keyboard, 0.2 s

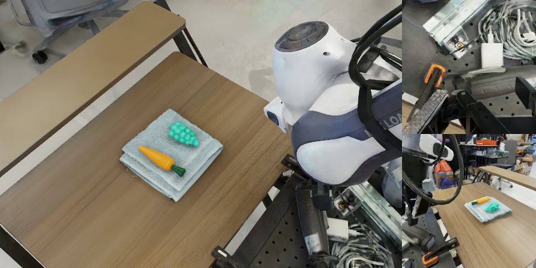R 230 655 335, 31 94 -16, -20 -10 -97, 57. Camera 780, 0 81 58, 100 0 0

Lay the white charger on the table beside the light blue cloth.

> d15 f7 s7 k1 j1
